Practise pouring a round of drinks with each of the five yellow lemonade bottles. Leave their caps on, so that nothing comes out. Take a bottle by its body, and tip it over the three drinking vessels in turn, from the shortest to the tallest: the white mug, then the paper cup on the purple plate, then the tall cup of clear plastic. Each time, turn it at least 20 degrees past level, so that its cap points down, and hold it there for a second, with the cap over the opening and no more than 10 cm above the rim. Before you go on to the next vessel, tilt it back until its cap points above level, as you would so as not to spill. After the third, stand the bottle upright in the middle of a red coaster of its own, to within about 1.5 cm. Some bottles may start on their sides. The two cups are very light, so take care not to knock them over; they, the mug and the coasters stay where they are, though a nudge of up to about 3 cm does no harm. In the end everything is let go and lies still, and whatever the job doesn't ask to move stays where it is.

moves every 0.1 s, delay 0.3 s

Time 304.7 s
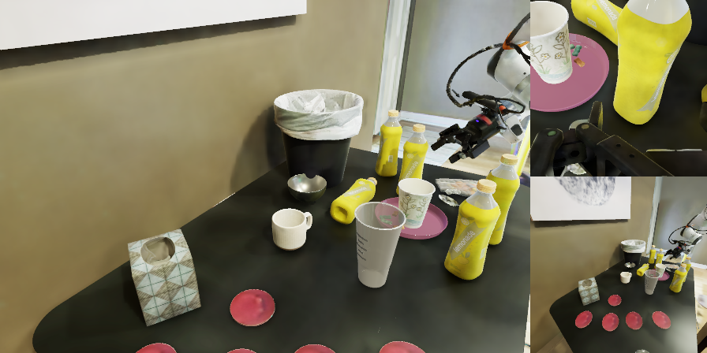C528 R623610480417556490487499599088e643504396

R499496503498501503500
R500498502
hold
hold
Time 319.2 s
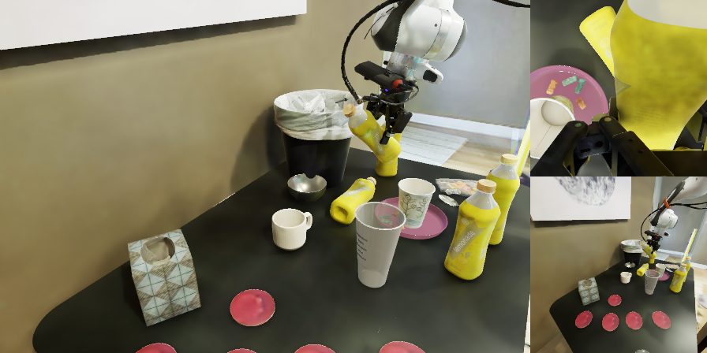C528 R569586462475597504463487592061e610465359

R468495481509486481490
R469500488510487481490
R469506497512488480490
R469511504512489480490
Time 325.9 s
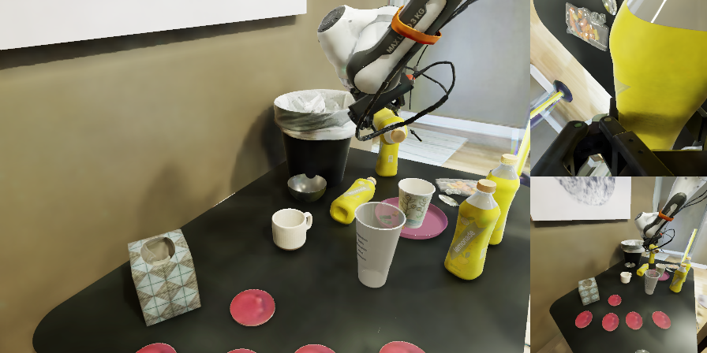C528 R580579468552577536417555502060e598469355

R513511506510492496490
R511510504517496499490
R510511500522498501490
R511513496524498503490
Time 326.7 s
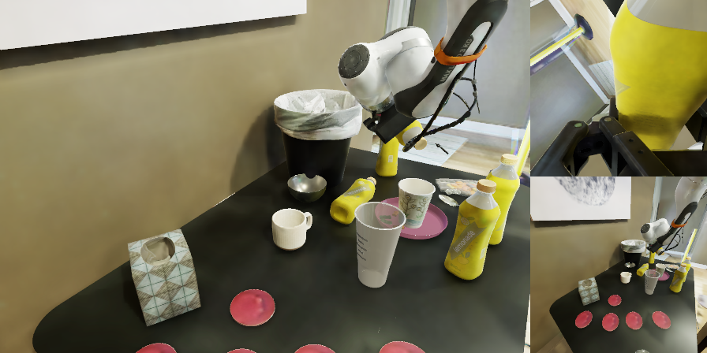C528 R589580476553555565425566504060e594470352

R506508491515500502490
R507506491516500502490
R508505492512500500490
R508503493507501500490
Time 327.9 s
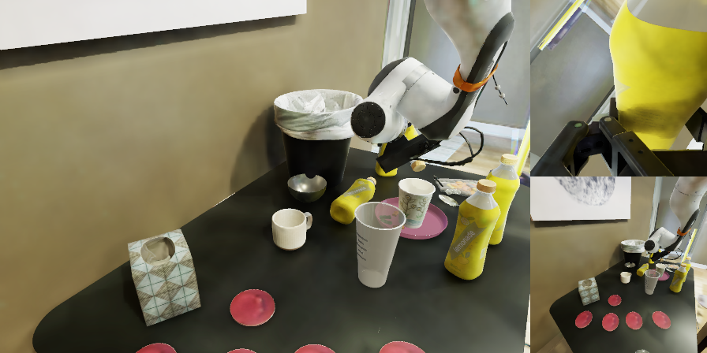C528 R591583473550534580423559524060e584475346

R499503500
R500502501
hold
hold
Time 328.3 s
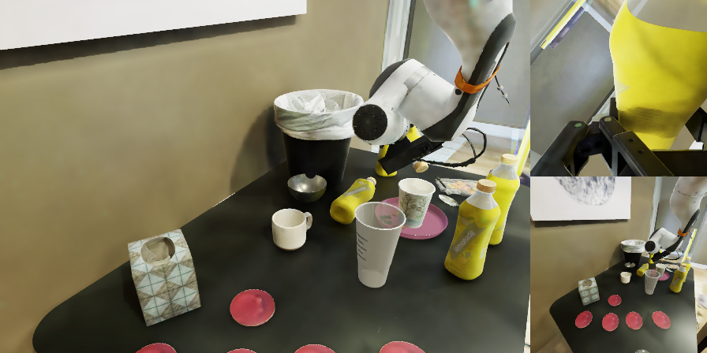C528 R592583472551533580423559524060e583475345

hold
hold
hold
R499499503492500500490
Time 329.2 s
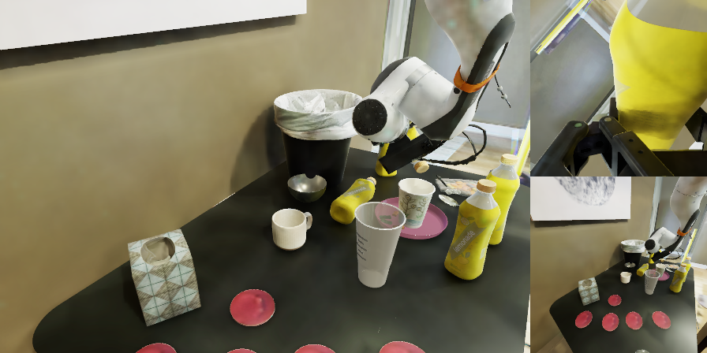C528 R592585473551539577424561520060e585475346

R483491481471498500490
R482491475471498499490
R480488466475501500490
R476486459478503502490
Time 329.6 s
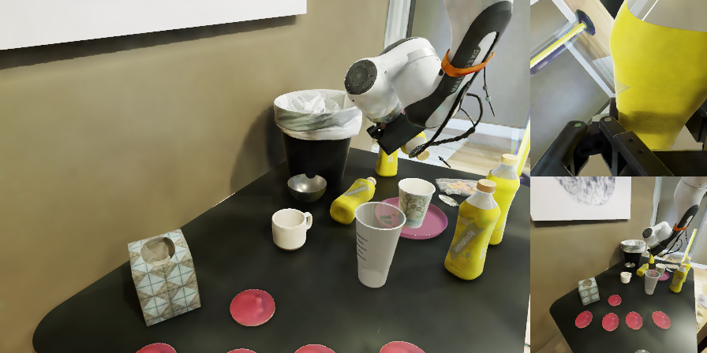C528 R590583473552557564424565504060e591470349

R477485459483504502490
R477484456486506502490
R478483455488508502490
R477482452489510502490
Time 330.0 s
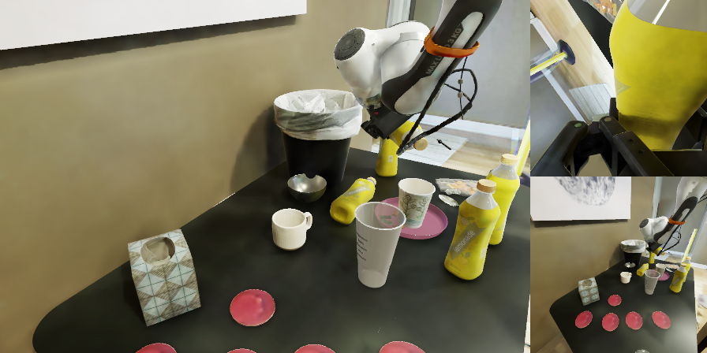C528 R585582466552570549423563491060e597466349

R482485462492507501490
R481484461496507499490
R481484459499508497490
R479483453501510496490
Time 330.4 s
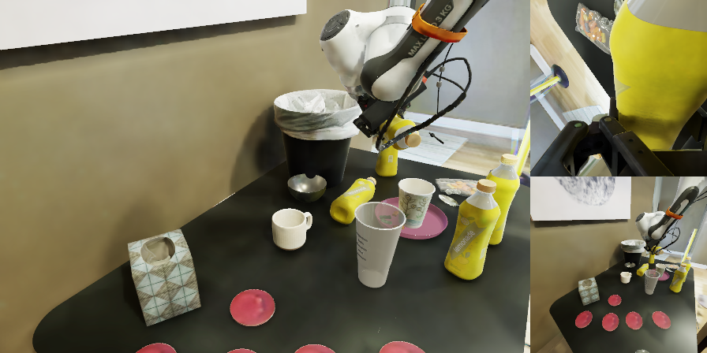C528 R578578455553576538420560491060e600464347

R482486461501508497490
R480487460505508497490
R480488459508508496490
R481489459509508495490
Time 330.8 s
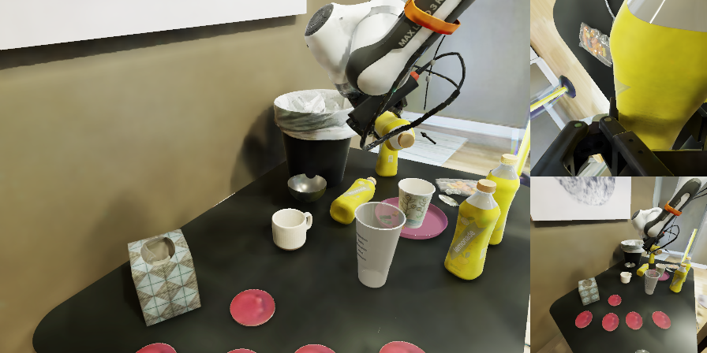C528 R573575445557575535421562496060e600462343

R482489462515505494490
R484489468520503494490
R489490472524502493490
R493492474524501493490
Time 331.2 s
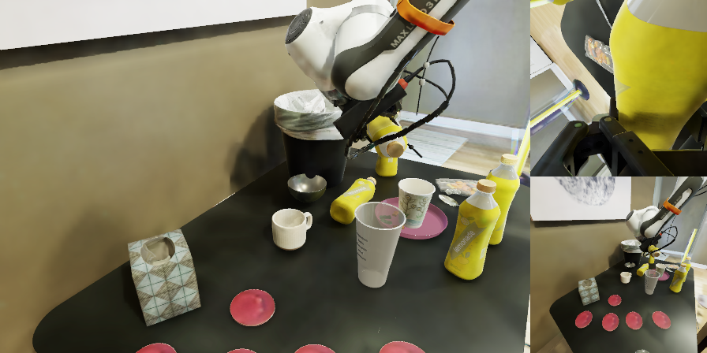C528 R566573435561571536423563506060e598462339

R497494480519501494490
R499495484517501494490
R500495487516501494490
R500494489516501494490
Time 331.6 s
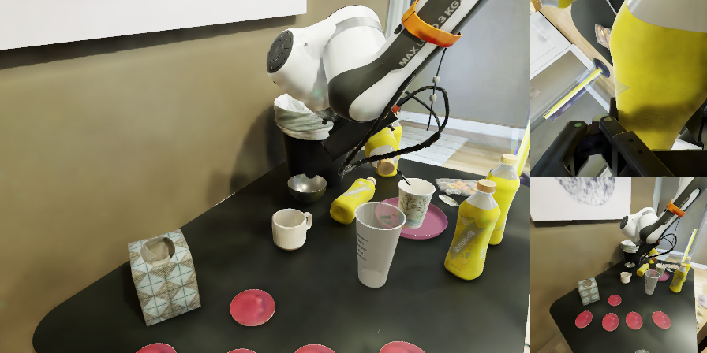C528 R561571428565559549426564522060e595462335

R500495489513500495490
R500495489514500495490
R500495488515500495490
R500494488516500494490
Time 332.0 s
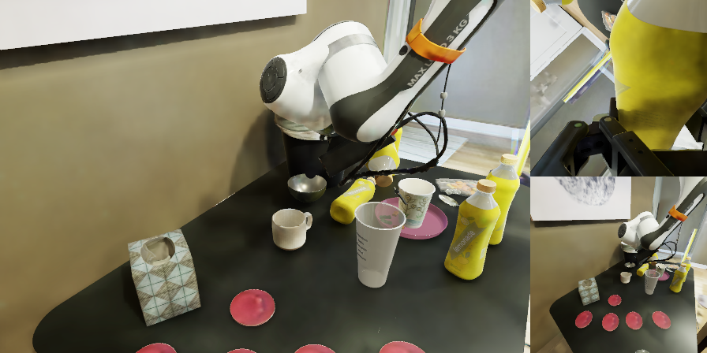C528 R560571425567549556428562532060e593464332

R500495488514500494490
R500495491510500495490
R501495494506500496490
R502494497504500497490
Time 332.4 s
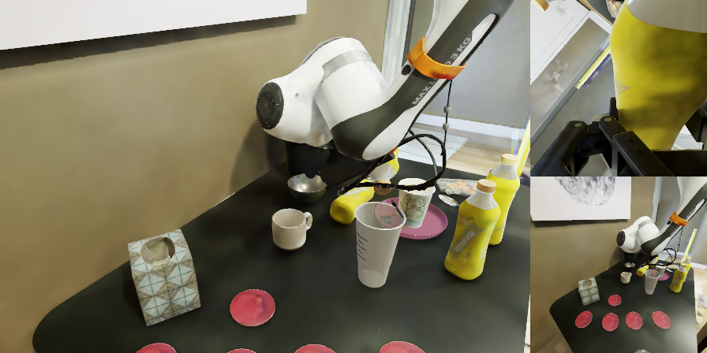C528 R560571422568540562429559540060e590465330

R502493498503500497490
R502493497503500497490
R501495497
R500497497
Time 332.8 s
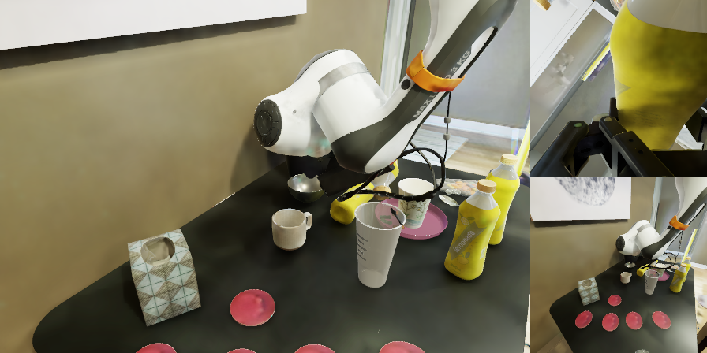C528 R560571421568535564430558543060e588467328

R499499498
hold
hold
hold
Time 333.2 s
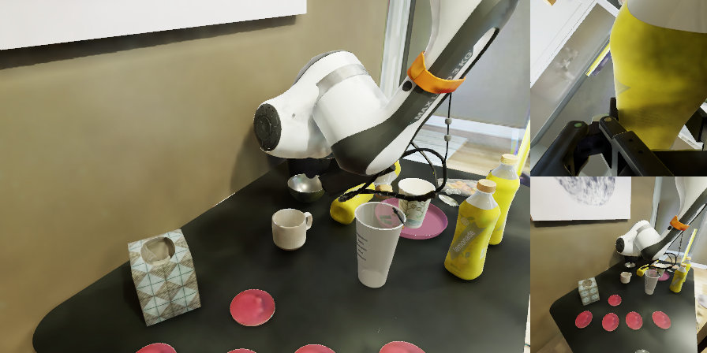C528 R560570420569532565432558544060e588467328

hold
R501499503491500502490
R502498505484500504490
R502497504476500505490
R501497500471501508490
R499497491468501509490
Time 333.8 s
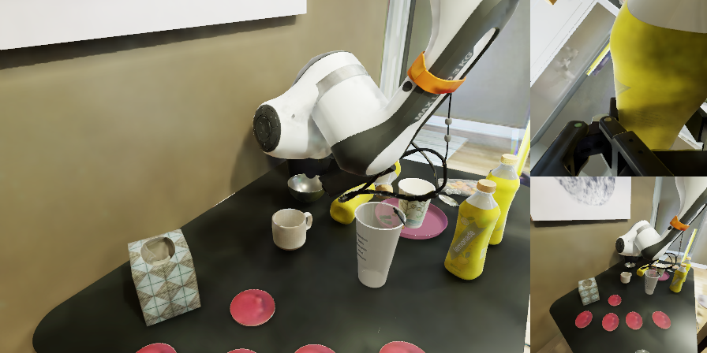C528 R560569421569533564432559543060e588466329

R497498484468501510490
R495499476468500510490
R493500470468499510490
R492498461471500505490
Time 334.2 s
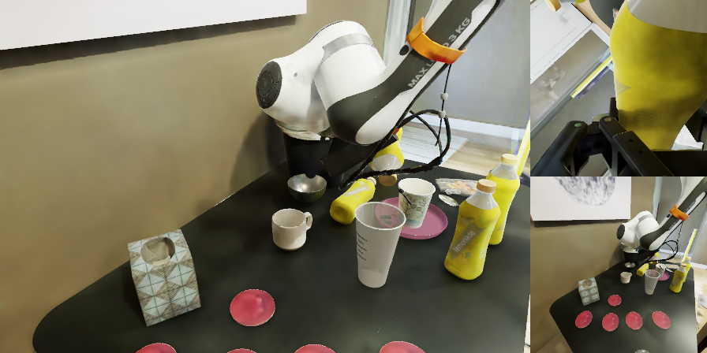C528 R561568422569548554431566530060e594463331

R492495455475501501490
R494494460481501498490
R494494457482501495490
R496495454481502493490
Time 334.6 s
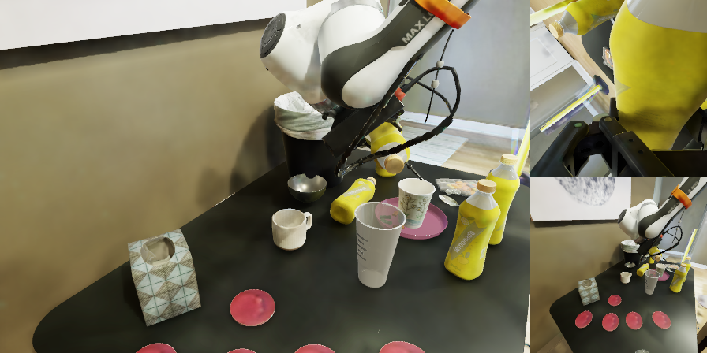C528 R561567414567564537428568512060e600460332

R497496459483503493490
R496498457481503492490
R495500455479503492490
R494502463481503493490
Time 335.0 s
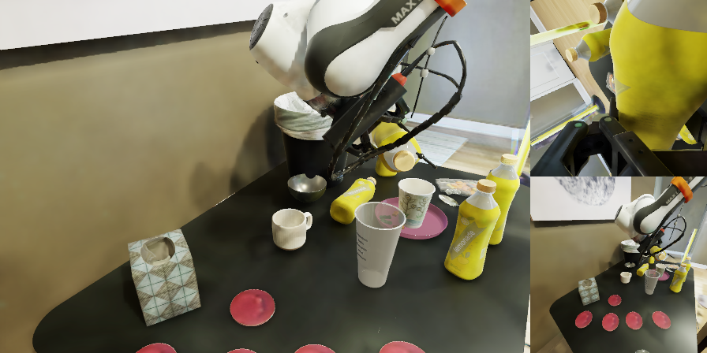C528 R561565401572565526433574502060e600459332

R494504461480503494490
R495505457478504494490
R495505463481504495490
R494507461480504496490
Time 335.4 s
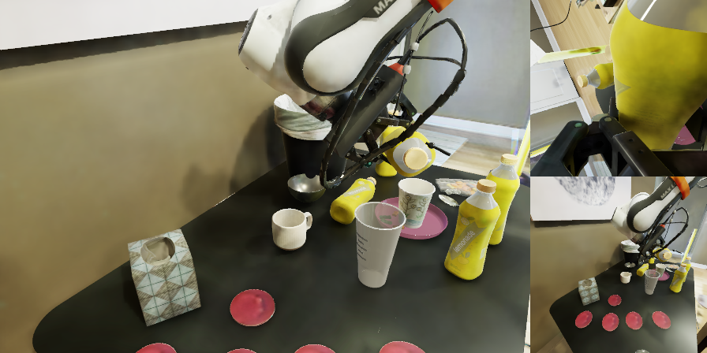C528 R562564389578561514439579491060e598460331

R494509458478504496490
R494508465480503498490
R494511463479503499490
R494514460477504500490
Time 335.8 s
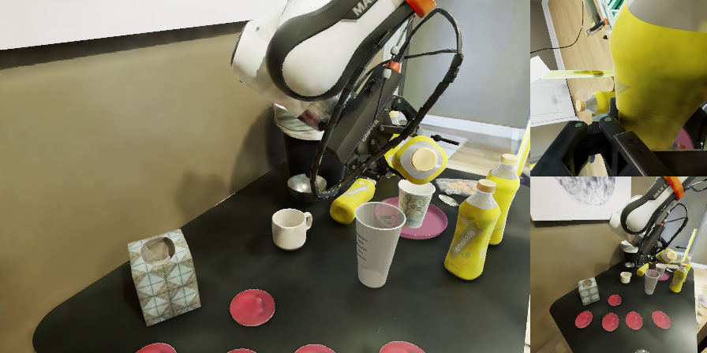C528 R563565378582557501445581479060e595462331

R494513466480504501490
R493517465478503502490
R492522463476503503490
R492519469480503503490
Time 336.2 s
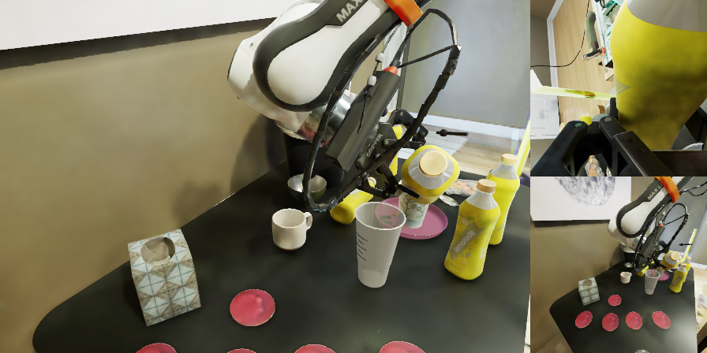C528 R563568367584553490447577465060e592464331

R491524469479502504490
R490529468477501505490
R490526474481501505490
R489532475480500507490
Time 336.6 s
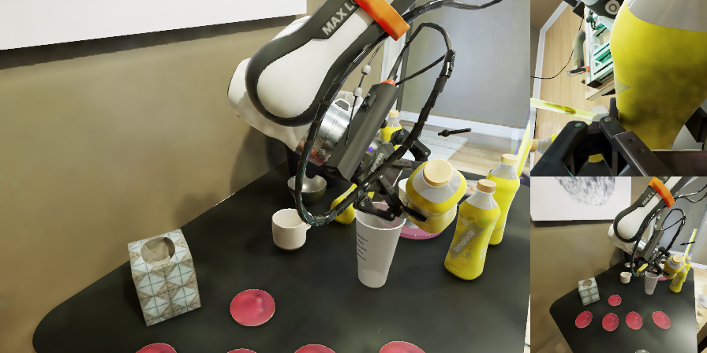C528 R562573358584551480446569452060e589466332

R487538476478500510490
R487532480482501509490
R487537481481500510490
R486541480480498511490
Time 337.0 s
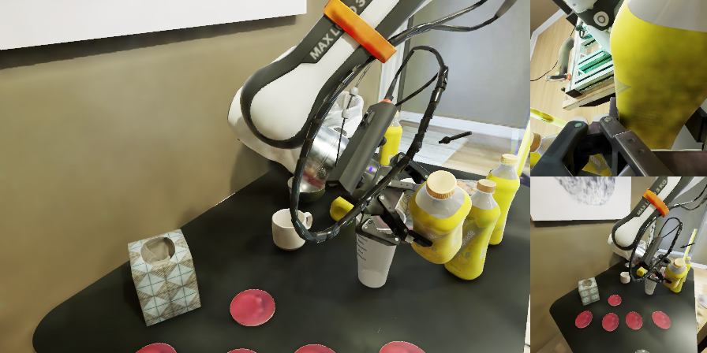C528 R562579350583548472446557438060e586469333

R487534484483499510490
R487538484483498511490
R487542484481497512490
R487535487484498511490
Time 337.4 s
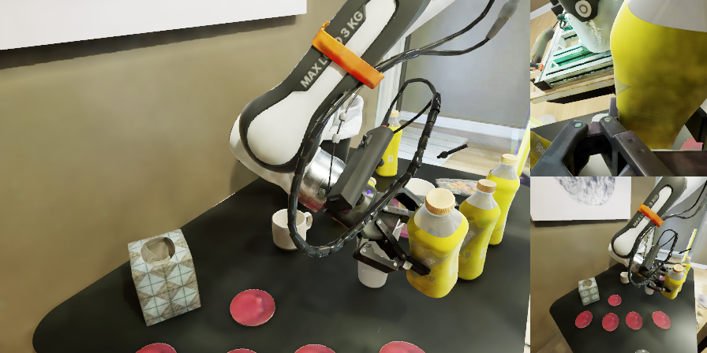C528 R560589345581548466445541427060e582473335

R488539488484497511490
R487541489484497512490
R487536490486498511490
R488534492487498510490
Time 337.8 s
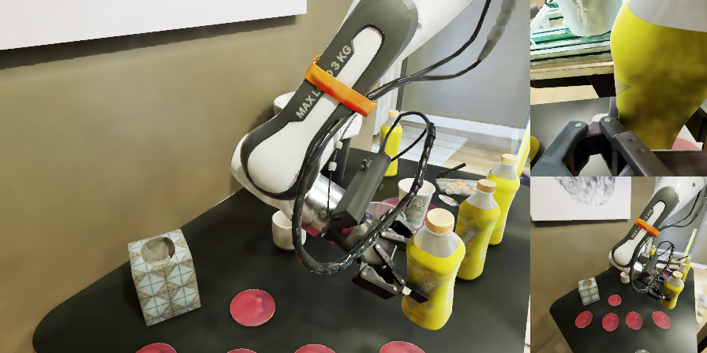C528 R559598341580549464448525419060e578477337

R489531494489498509490
R489528495490499508490
R489525496493500507490
R490522497495502506490
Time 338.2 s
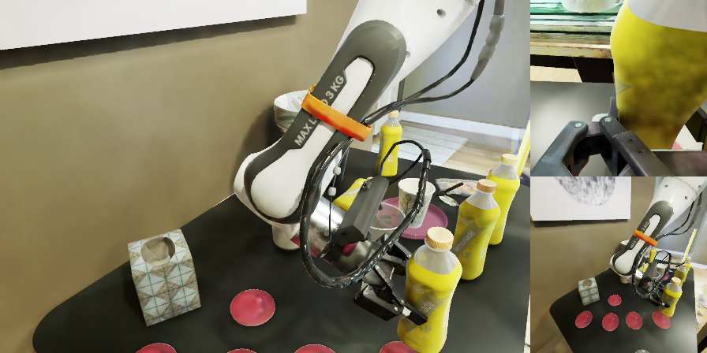C528 R558607339578550463452510413060e575481339

R490520498496502505490
R491515498497503504490
R491515498498503503490
R491515498498503503490
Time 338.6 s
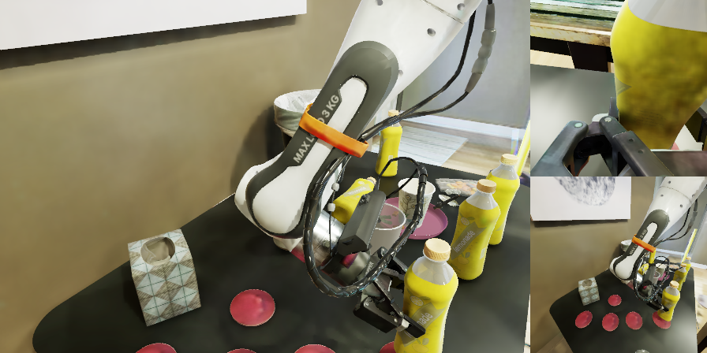C528 R557613339578551462455503411060e573484340

R491514498498504503490
R492514498498504503490
R492514498499504503490
R492512498499504503490
